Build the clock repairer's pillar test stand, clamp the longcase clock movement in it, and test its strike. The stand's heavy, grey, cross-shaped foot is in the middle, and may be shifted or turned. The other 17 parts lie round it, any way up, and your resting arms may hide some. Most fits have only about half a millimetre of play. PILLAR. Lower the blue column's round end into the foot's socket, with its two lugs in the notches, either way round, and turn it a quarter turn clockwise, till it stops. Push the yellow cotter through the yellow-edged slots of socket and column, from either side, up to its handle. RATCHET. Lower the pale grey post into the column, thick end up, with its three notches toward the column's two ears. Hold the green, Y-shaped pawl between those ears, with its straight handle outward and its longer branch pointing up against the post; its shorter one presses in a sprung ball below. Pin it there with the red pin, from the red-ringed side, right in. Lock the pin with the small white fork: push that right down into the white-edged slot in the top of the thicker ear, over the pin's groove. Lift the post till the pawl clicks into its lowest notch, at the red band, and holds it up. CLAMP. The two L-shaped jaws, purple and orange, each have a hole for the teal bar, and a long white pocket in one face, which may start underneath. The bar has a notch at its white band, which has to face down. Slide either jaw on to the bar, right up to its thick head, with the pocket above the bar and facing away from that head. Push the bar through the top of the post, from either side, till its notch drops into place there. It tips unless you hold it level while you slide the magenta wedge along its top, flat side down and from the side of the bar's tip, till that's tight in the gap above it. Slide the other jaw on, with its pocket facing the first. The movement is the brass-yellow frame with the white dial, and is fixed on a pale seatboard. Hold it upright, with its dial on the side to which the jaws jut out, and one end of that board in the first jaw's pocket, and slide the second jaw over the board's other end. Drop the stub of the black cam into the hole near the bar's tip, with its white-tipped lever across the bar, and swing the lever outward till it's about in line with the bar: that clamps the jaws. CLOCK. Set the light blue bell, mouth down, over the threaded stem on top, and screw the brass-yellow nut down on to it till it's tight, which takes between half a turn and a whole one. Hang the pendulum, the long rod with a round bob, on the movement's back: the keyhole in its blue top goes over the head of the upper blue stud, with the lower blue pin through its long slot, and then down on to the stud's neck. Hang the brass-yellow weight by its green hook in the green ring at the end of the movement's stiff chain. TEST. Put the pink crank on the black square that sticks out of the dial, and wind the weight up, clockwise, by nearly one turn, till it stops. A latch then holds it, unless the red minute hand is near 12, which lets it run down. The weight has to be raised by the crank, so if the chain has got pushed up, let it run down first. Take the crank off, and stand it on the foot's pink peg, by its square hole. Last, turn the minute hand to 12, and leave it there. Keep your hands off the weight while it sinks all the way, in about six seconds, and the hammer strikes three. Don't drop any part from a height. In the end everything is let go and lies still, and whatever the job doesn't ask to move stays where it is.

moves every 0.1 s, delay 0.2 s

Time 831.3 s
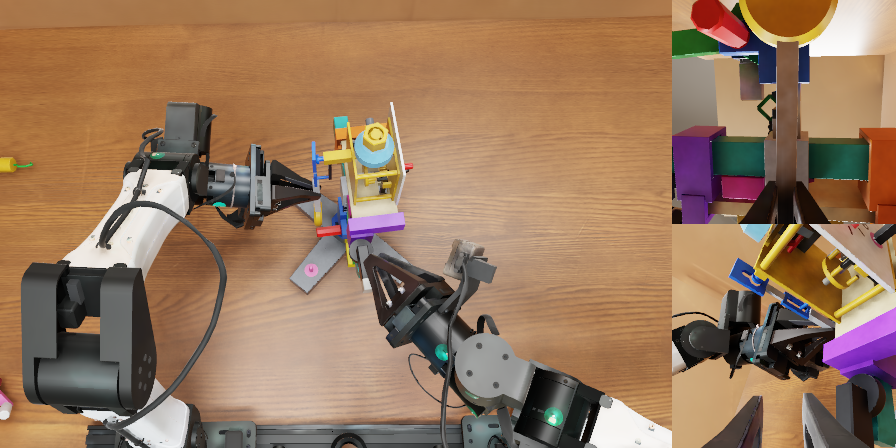C570 R511660299439516578553581525022 L494683328596527504497497600009

L508502494496500499493
L510504492495500500493
L509504491494501500493
L507503490494501501493
L505503491496501501493
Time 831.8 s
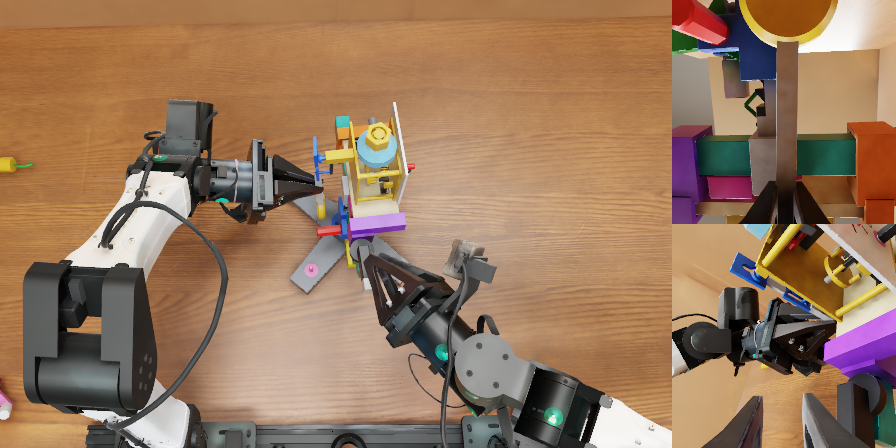C570 R511660299439516578553581525022 L495682330596526505496495600009

L505502492497501501493
L505502492
L505502492
L505502493
L504501494
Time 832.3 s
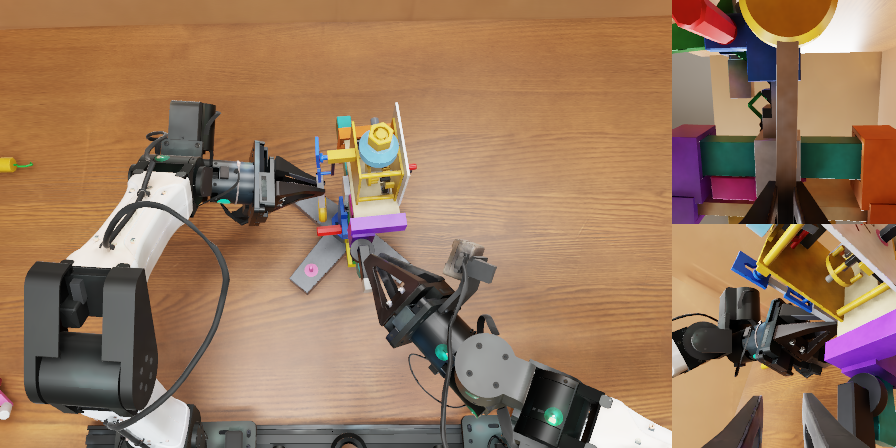C570 R511660299439516578553581525022 L495683330596526504496497600009

L503501496
L502500498
hold
hold
hold
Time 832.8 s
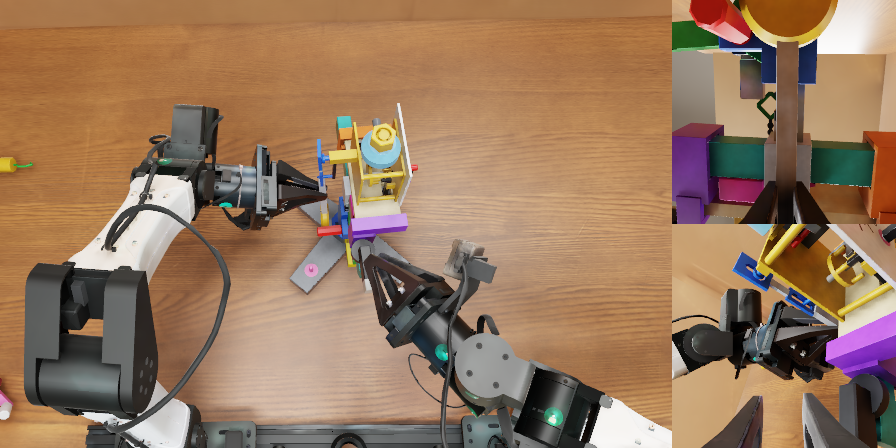C570 R511660299439516578553581525022 L496683328597526503497500600009

hold
hold
hold
L497501502
L496500502
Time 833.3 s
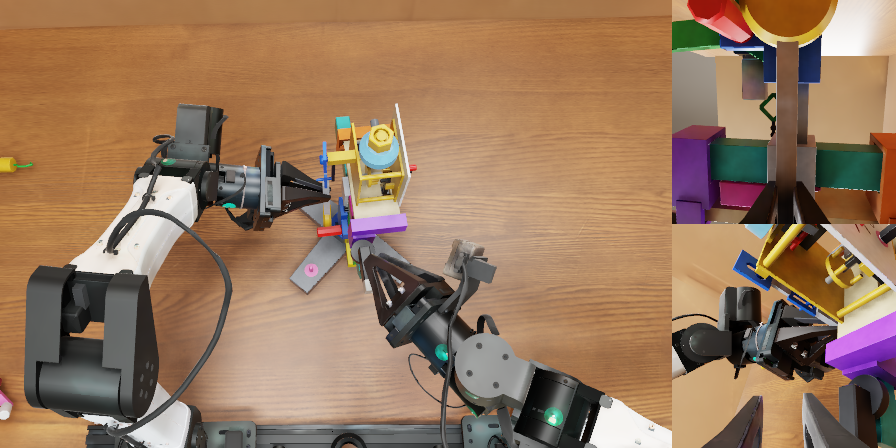C570 R511660299439516578553581525022 L497683327596527503497499600009

L497500502
L497500502
L497500501
L497498501499499498493
L496497502
L497497502
L499497502500499500493
L501497501
L501497501
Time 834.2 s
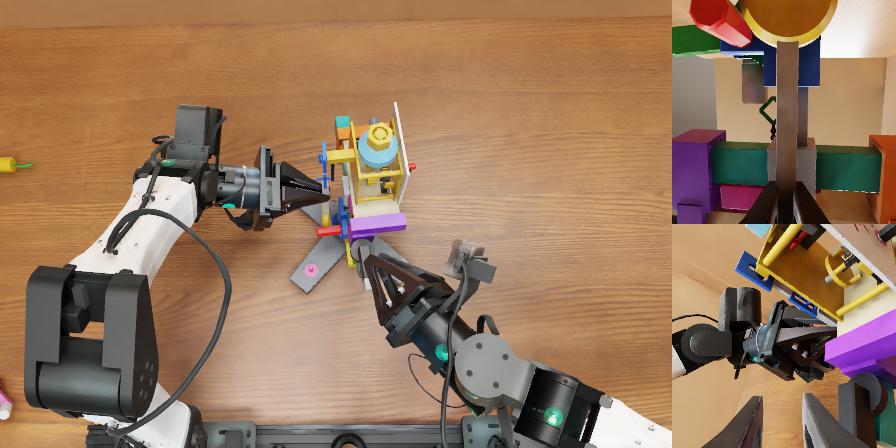C570 R511661299439516578553581525022 L497683328596528503497499600009

L501497501
L500497501
L500497501
L500497501
L500497501
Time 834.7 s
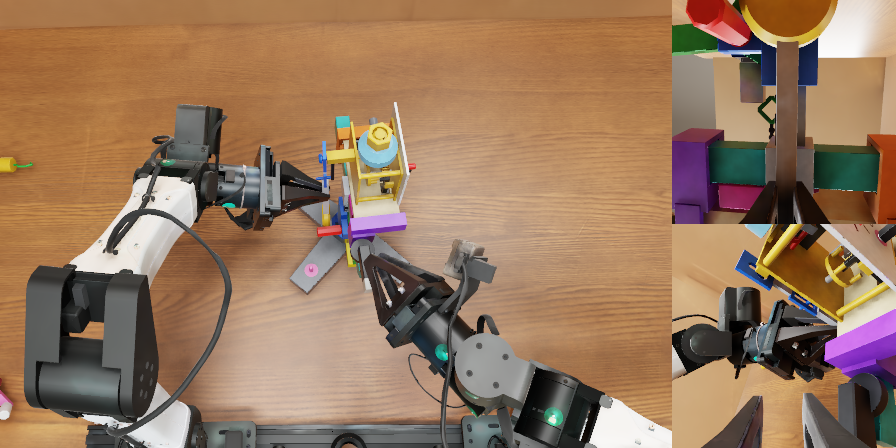C570 R511661299439516578553581525022 L497683328596527503497499600009

L500497501
L500498500
hold
hold
hold
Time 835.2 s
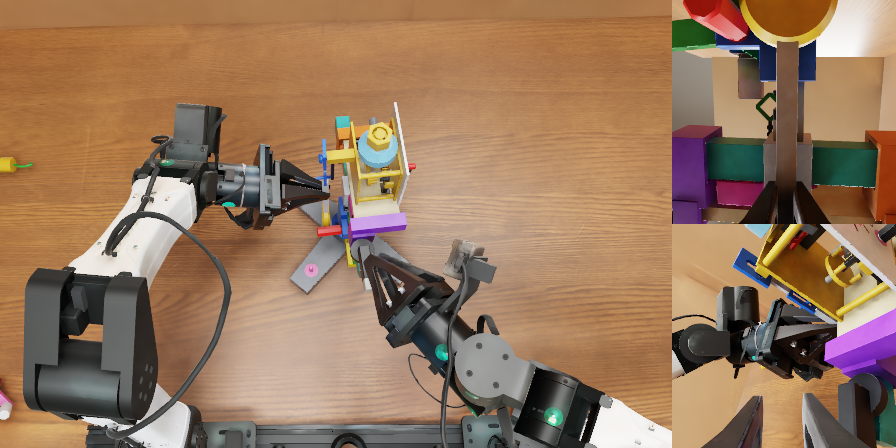C570 R511661299439516578553581525022 L497682328596527504496499600009

hold
L500503500
L500505500
L499507500
L498509500
L498510501
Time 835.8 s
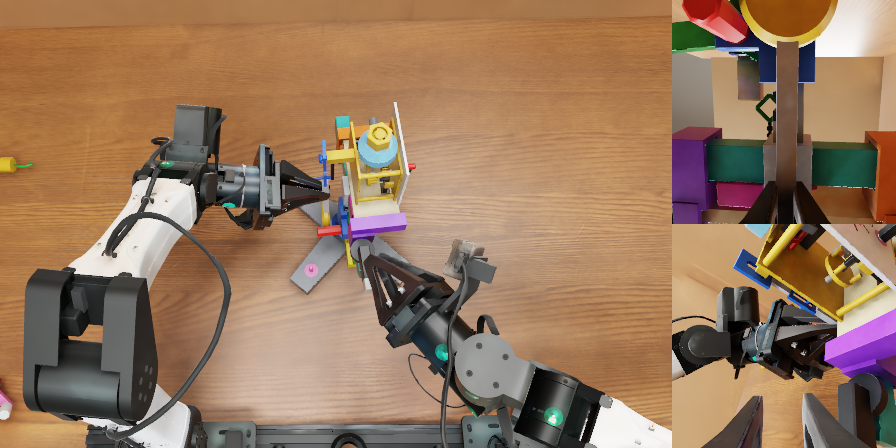C570 R511661299439516578553581525022 L497683328596527504496499600009

L498511501
L499511502
L499510502
L498510502
L499510501
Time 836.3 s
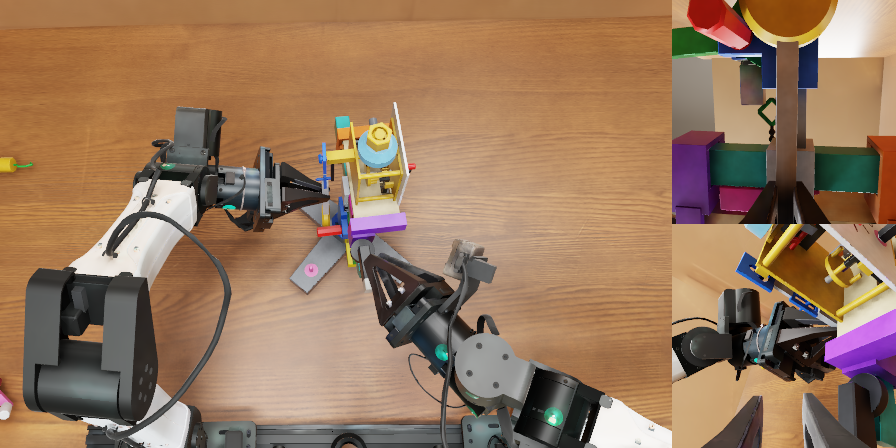C570 R511661299439516578553581525022 L497684328596528504496499600009

L499510501
L498510501
L498509501
L499505501
hold
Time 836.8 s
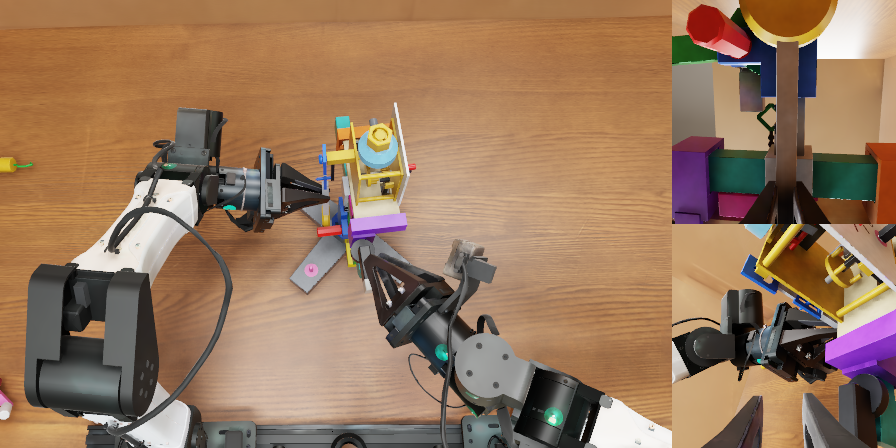C570 R511661299439516578553581525022 L497685328596528504496499600009

hold
hold
L500501500500500500514
L499501500500500500512
L499501500500500500509
hold
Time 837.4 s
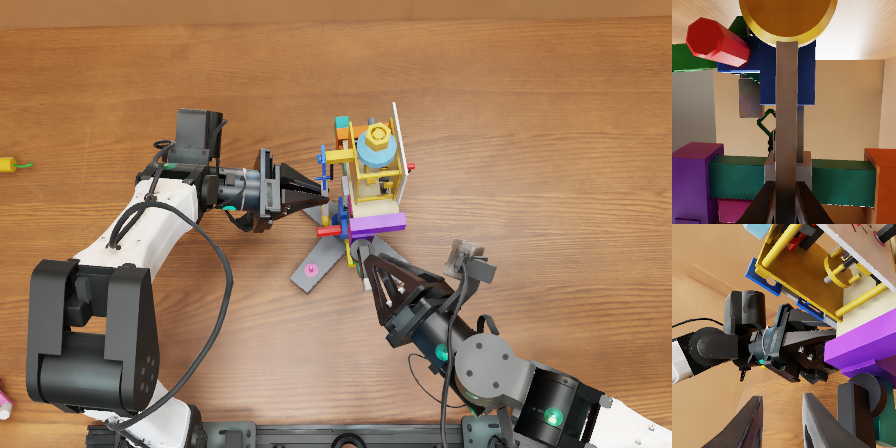C570 R511661299439516578553581525022 L497686328596528504496499600011

hold
hold
L493497499
L486495499
L476490503503500502536
L471484508508501503536
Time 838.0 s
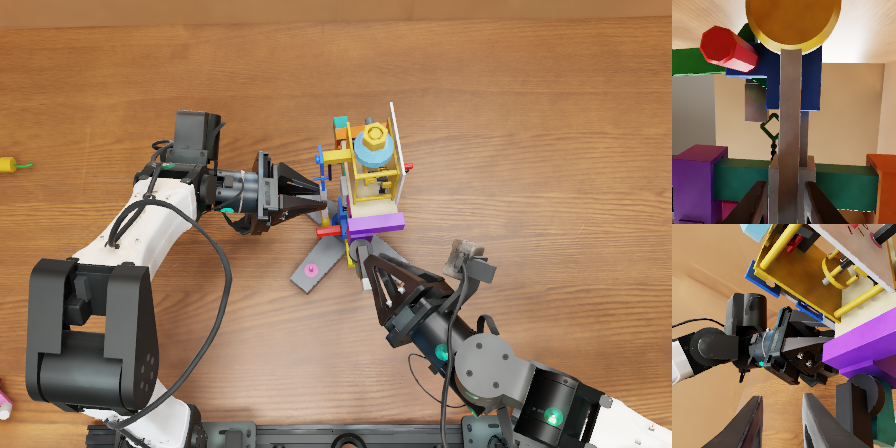C570 R511661299439516578553581525022 L495687327596528503496503600020

L467485513512502510516
L466490516515503518500
L463497518515504524500
L460503518512504528500
L456509517509504529500
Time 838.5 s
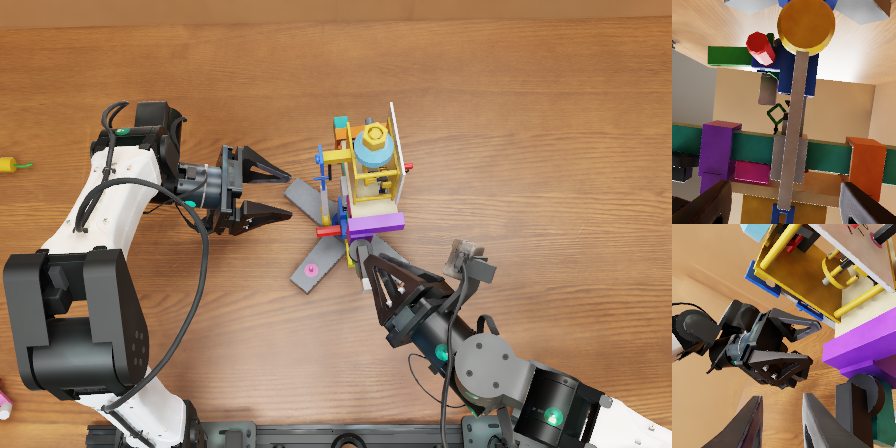C570 R511661299439516578553581525022 L484683327594535502494510599055

L453511516506503530500
L464509513505503523500
L463509513504503523500
L461510513503503523500
L464508512503502521500
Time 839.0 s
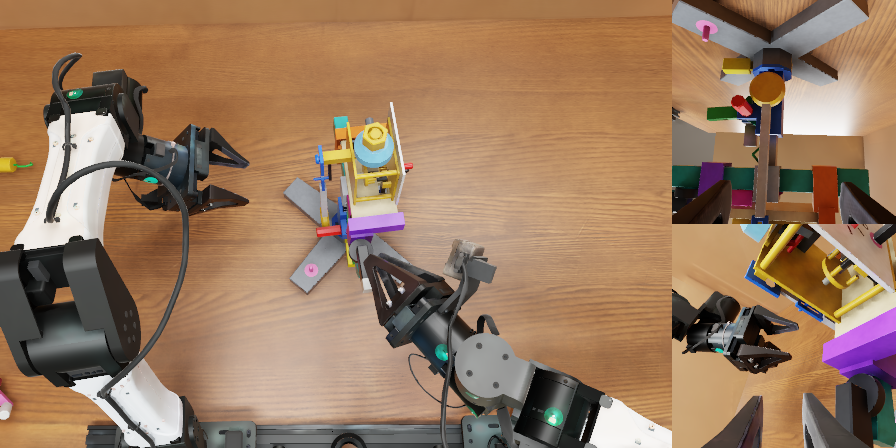C570 R511661299439516578553581525022 L467685332578563503495502600055

L460509512503502522500
L457509513502501523500
L459508513502501521500
L457509512501501522500
L456509513501501523500
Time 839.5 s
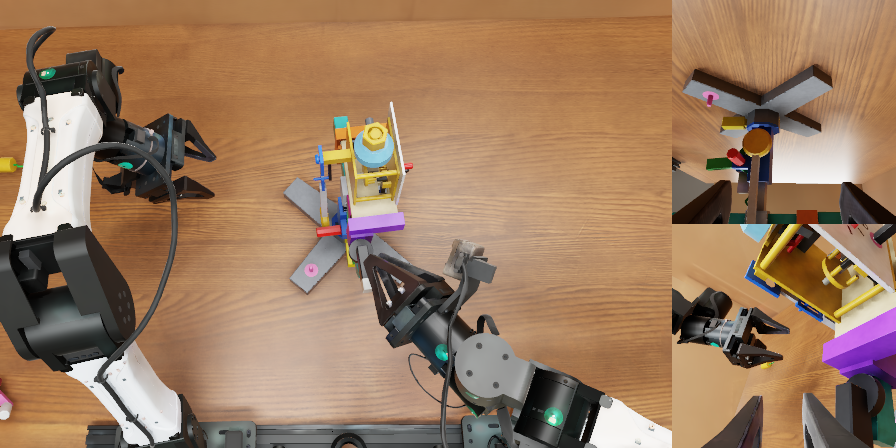C570 R511661299439516578553581525022 L453688336561579503496500600055

L457508513501501522500
L455509512501501522500
L453510513500501523500
L454509513500501523500
L452509513500501523500
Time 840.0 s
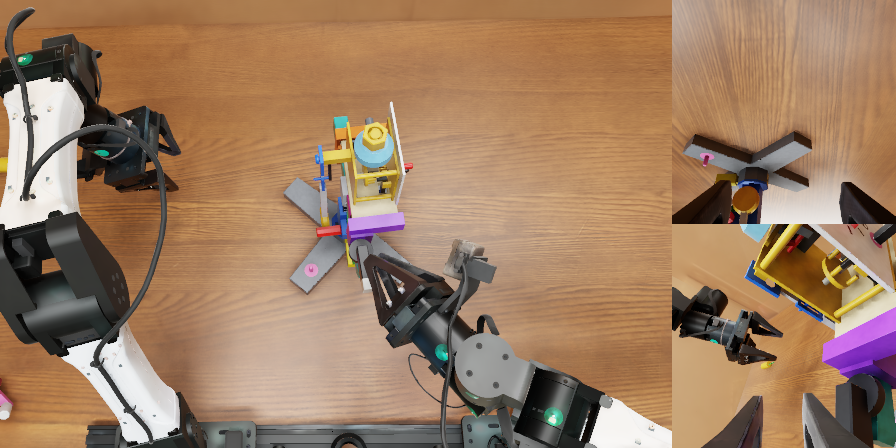C570 R511661299439516578553581525022 L439692341542591502496499600055

L451508513500501524500
L452507513501501523500
L451508513501501524500
L449508514501501525500
L451507514501501524500
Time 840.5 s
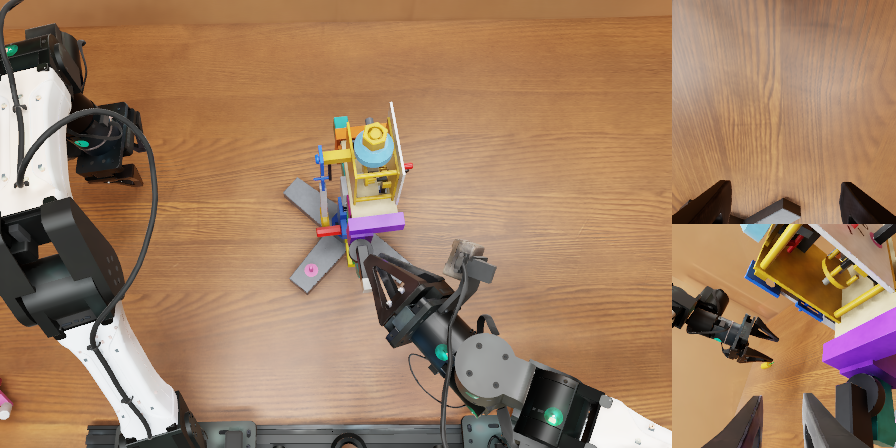C570 R511661299439516578553581525022 L424697344521598500497501600055

L450507514500501524500
L448507515500500525500
L451505514500500524500
L450505512500500524500
L449504513500500526500
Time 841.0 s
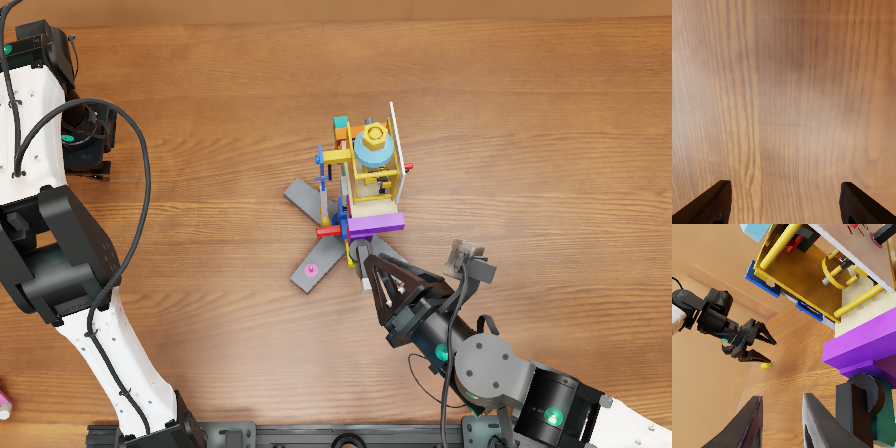C570 R511661299439516578553581525022 L408703349497600500498500600055

L453502512500500524500
L452503511499500525500
L450503512500500526500
L455500510499500524500
L455502506498499525500
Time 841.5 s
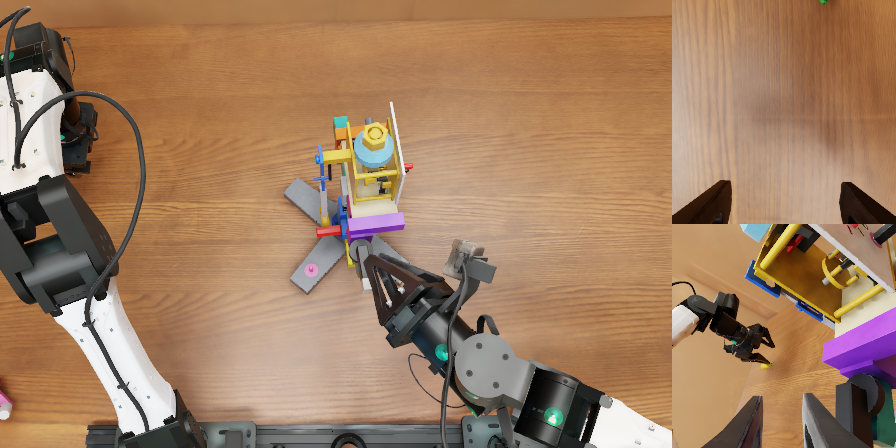C570 R511661299439516578553581525022 L393709353473596500498499600055

L453504507498499527500
L462503503497499523500
L465506496494499521500
L467506498494499521500
L468504498495499521500
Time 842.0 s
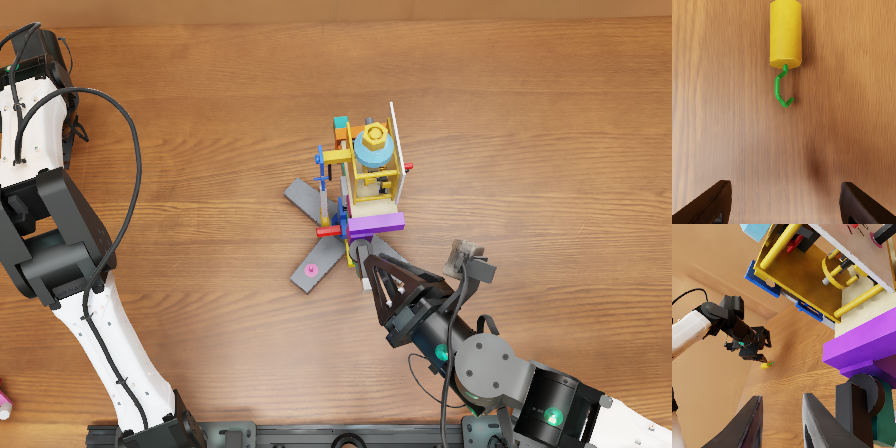C570 R511661299439516578553581525022 L379712358450587503499496600055

L475503496494498517500
L479502494495498513500
L480501497496498511500
L482501497497498510500
L484502497497499509500
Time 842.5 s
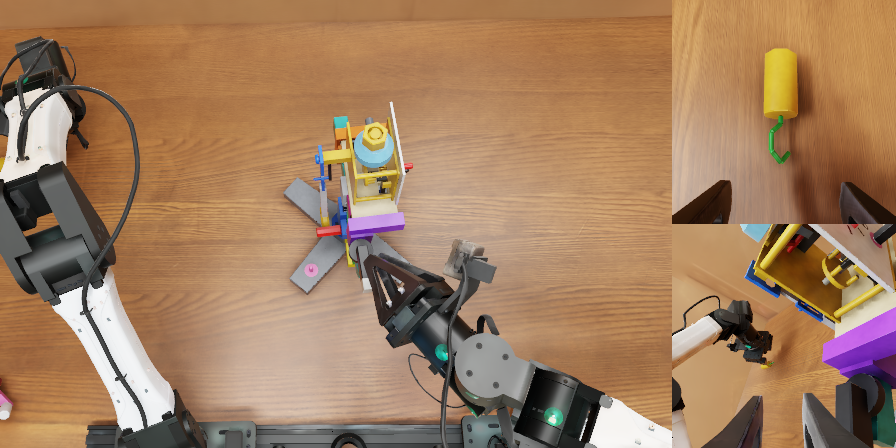C570 R511661299439516578553581525022 L371716359437578501499498600055

L485500498498499508500
L486501497497499508500
L486502497497498508500
L488502496497498507500
L491500497498498506500
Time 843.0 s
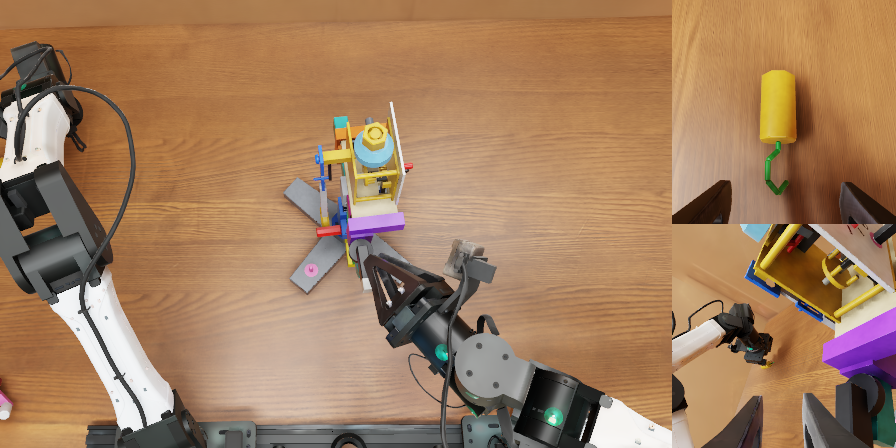C570 R511661299439516578553581525022 L367717359433575501499498600055

L492497497499499506500
L493497498498499505500
L494496497498499505500
L494493498499498505500
L495494498499498504500
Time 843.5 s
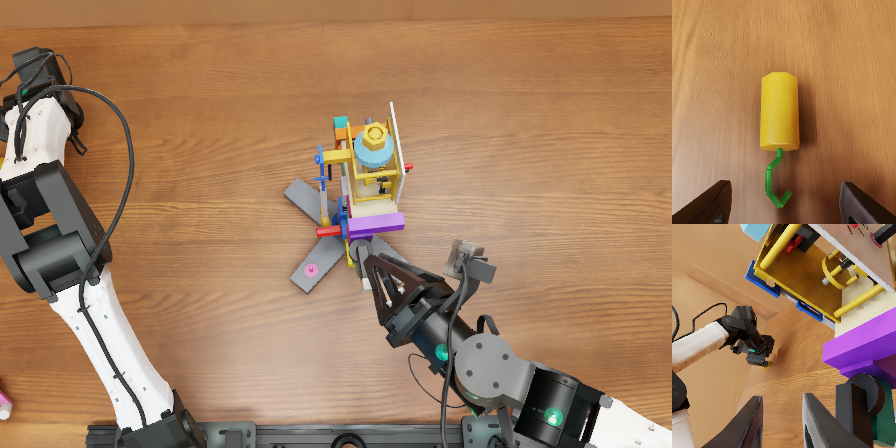C570 R511661299439516578553581525022 L365719359432574500500499600055

L496496500500499503500
L497497501
L498498501
L499498502
L500499502
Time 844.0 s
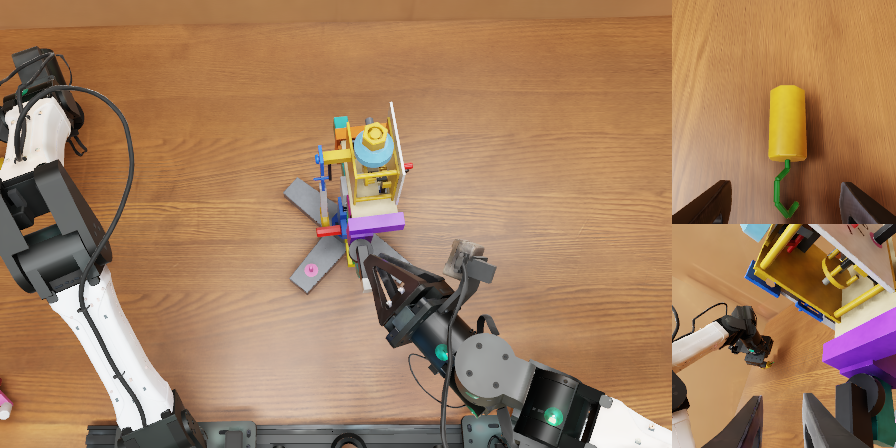C570 R511661299439516578553581525022 L364718358430571498498501600055

L500499502
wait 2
L489500501
L477501500500499499500
L471506499
L475511498
L486512499499502498500
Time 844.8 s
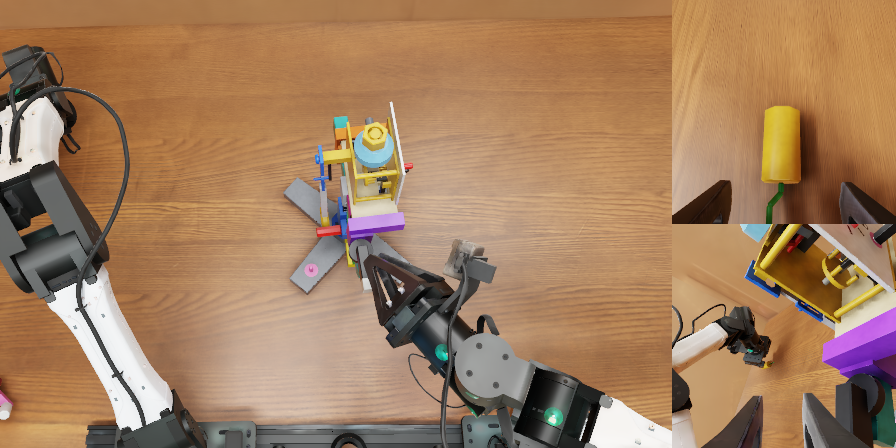C570 R511661299439516578553581525022 L359717359428570498497499600055

L493512503500503498500
L495510504500503498500
L495511502500502498500
L495511501
L496507502
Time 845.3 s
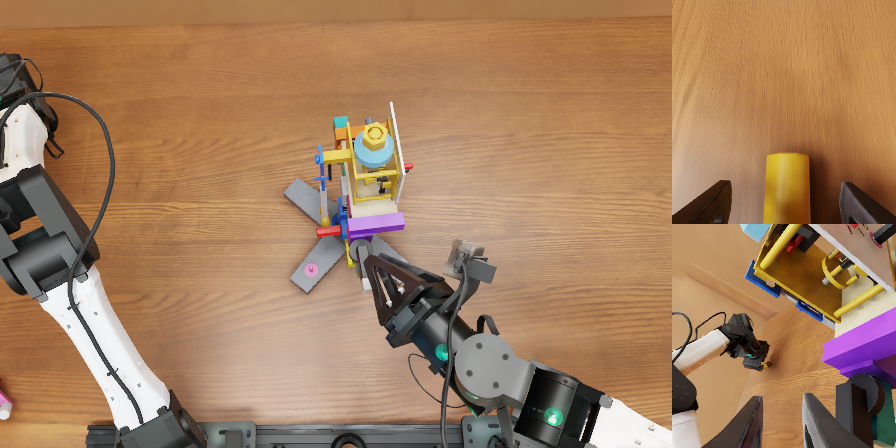C570 R511661299439516578553581525022 L352721358428570498497500600055

L497506502
L497507503
L496508503
L497507503
L499504502
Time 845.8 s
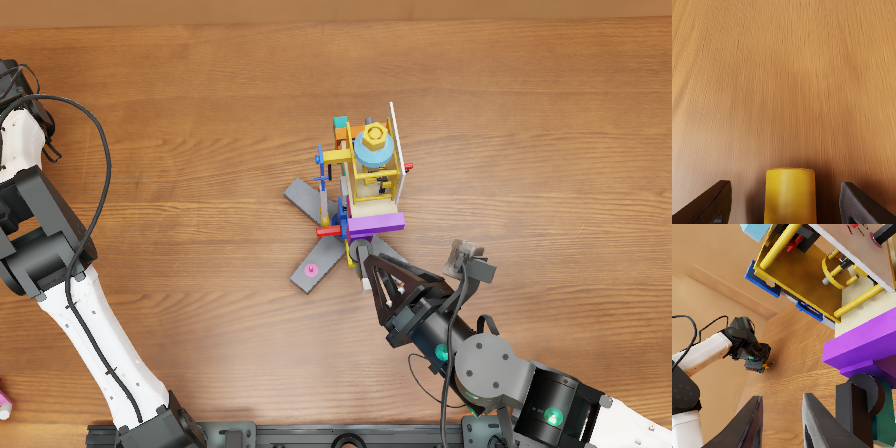C570 R511661299439516578553581525022 L350724357429570498497500600055

L500502503
L501500504
L501500503
L501501503
L501502502
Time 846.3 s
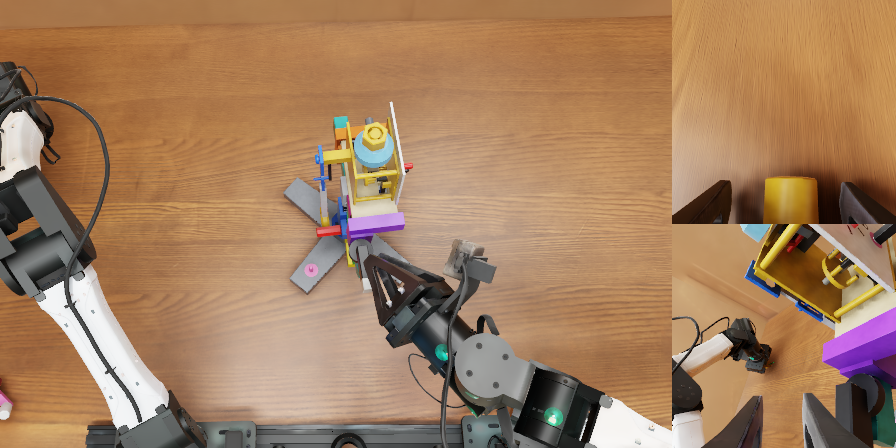C570 R511661299439516578553581525022 L349725357429570497497501600055

L501501502
hold
hold
hold
hold
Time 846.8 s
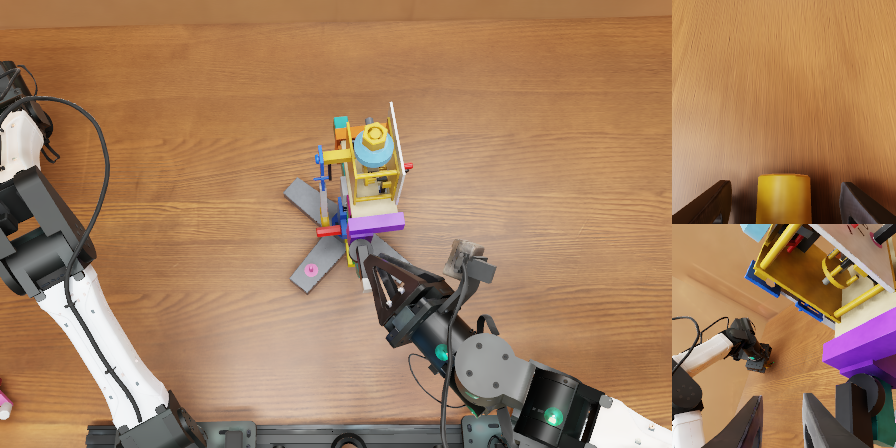C570 R511661299439516578553581525022 L349725358430571499498500600055

L500500499499500500460
L500500499499500500460
L500500499499500500466
L500500499499500500477
L500500499499500500477
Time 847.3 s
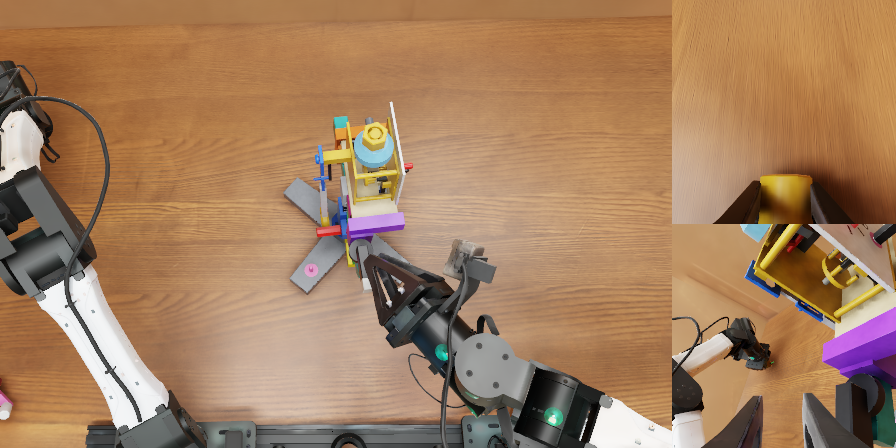C570 R511661299439516578553581525022 L349725358430571499498499600024

L500500499500500500477
L500494499
L500487498
L500481498
L499476499
L498476501
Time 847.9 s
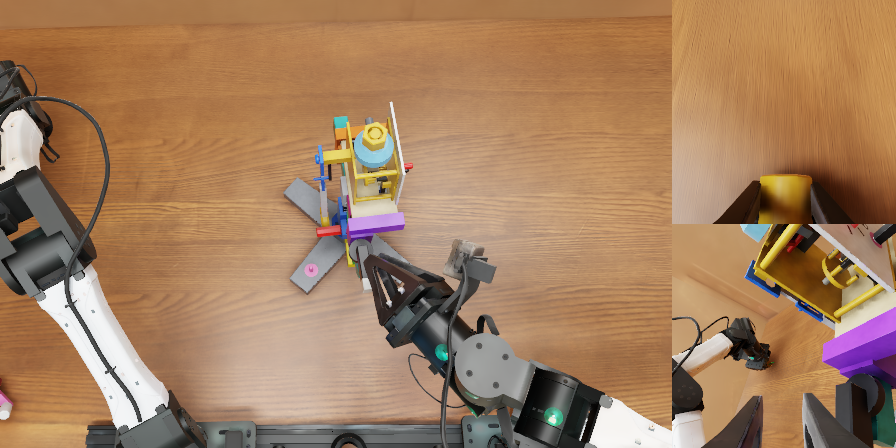C570 R511661299439516578553581525022 L349725358430571498498501600024

L497476503503499502490
L496477504504499503490
L495477505504499503490
L496478504504499503490
L496479504504499504490
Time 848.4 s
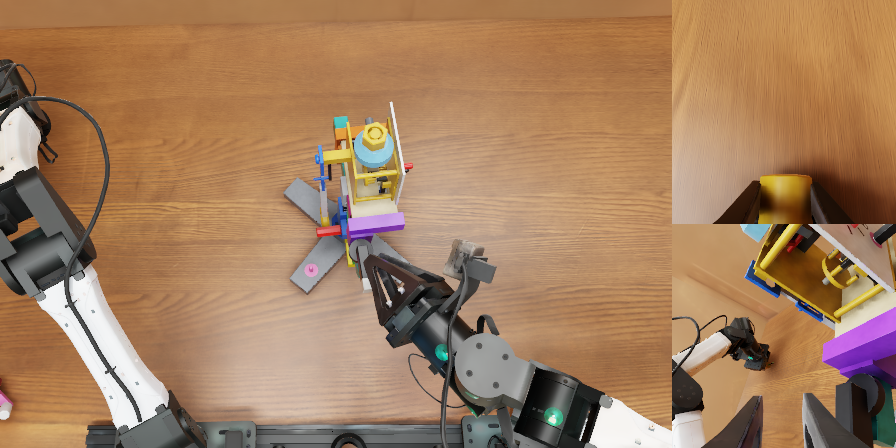C570 R511661299439516578553581525022 L350725357432573496498504600024

L496482503504499503490
L496482503504499503490
L497483502503499503490
L497483502503499503490
L497485501503499503490
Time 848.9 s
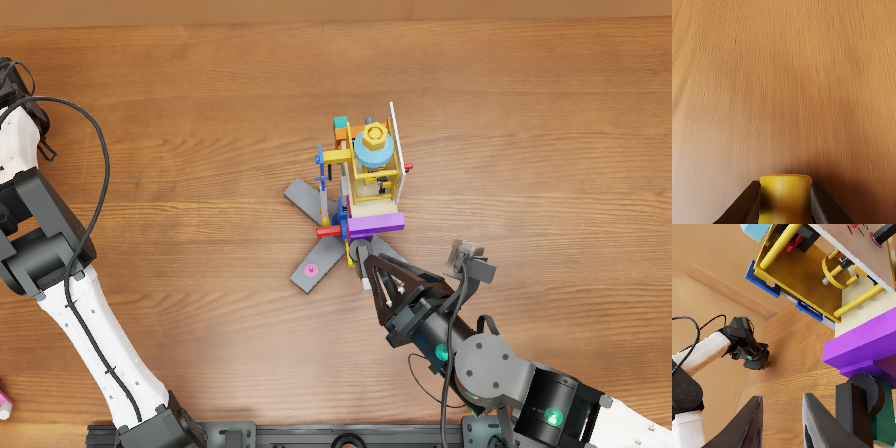C570 R511661299439516578553581525022 L350724357431573497498503600024

L498490500
L500498498
L502506497
L502509497
L502509497
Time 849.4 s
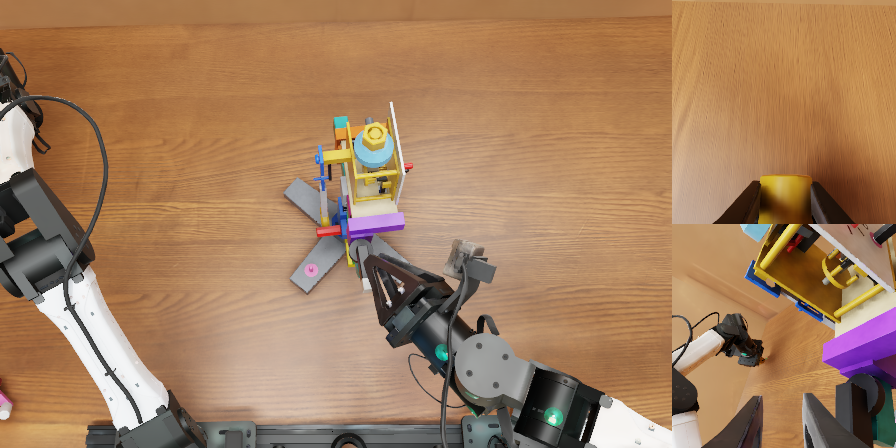C570 R511661299439516578553581525022 L348717359429570500498498600024

L502508497
L502506498
L501504499
L500503500
L500503500
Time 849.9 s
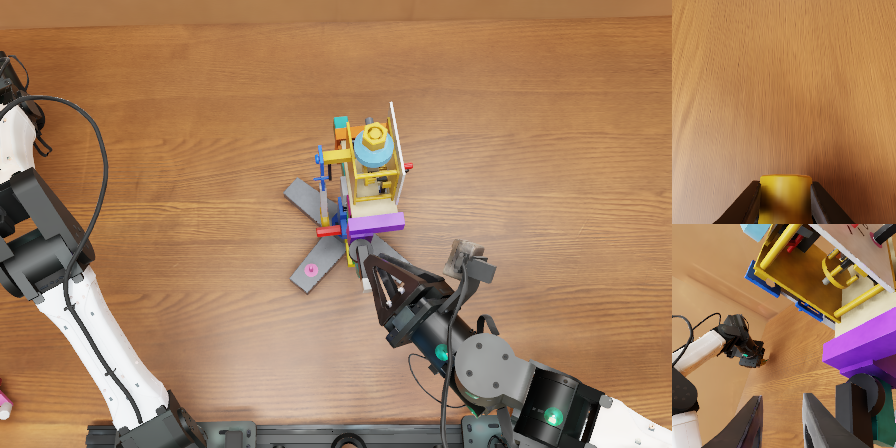C570 R511661299439516578553581525022 L349719358429571498498500600024

L500503500
L506499498497507497490
L511496495495514495490
L518491492492520493490
L520482495492524492490
L522479496492526492490
L524483496492528492490
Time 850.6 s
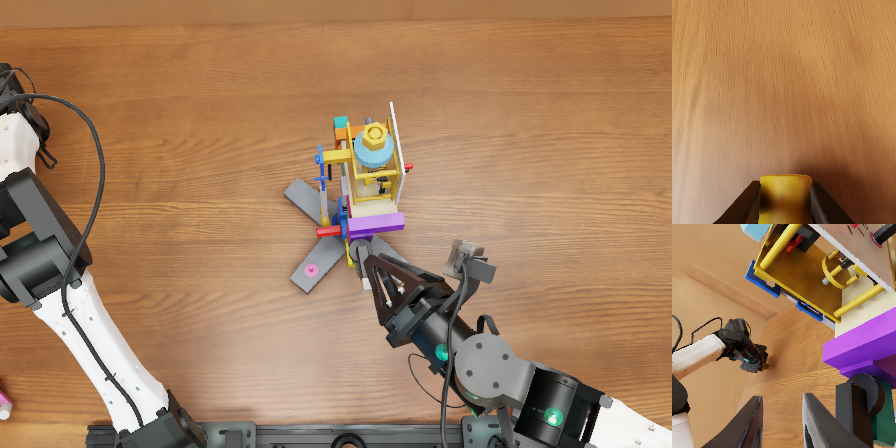C570 R511661299439516578553581525022 L353721354433574501508506600024

L527488493491529492490
L529492492491530491490
L532492492491530491490
L533491493492530492490
L535491493493531492490
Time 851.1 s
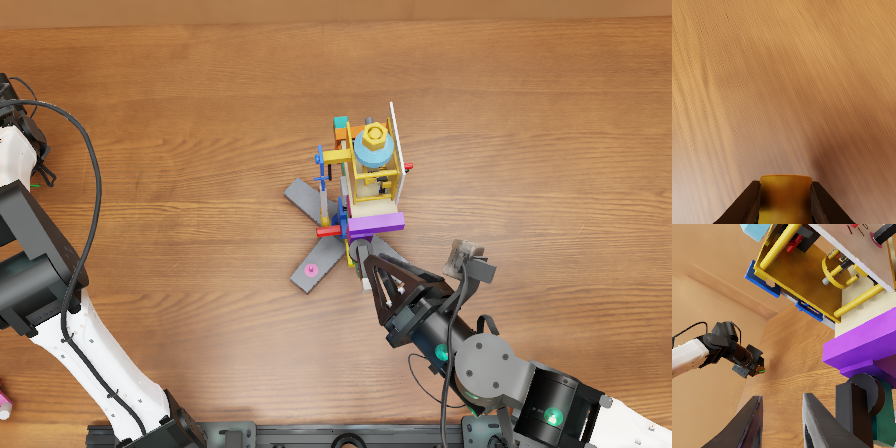C570 R511661299439516578553581525022 L362717349443581511538515591024

L538491493494531492490
L540492493494532492490
L542493493495532492490
L544494491495532492490
L546495490495532492490
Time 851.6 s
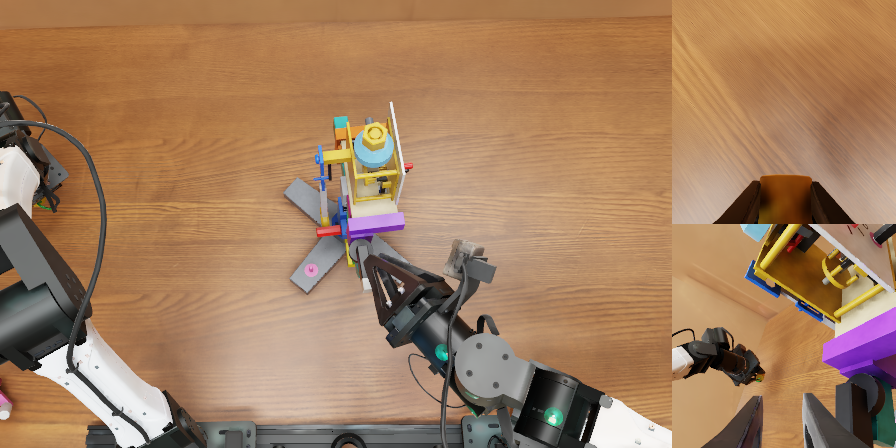C570 R511661299439516578553581525022 L374714341455588518566519573024

L548496490495533492490
L551497490495534492490
L553498489496534492490
L553498488496534492490
L554498488497533491490
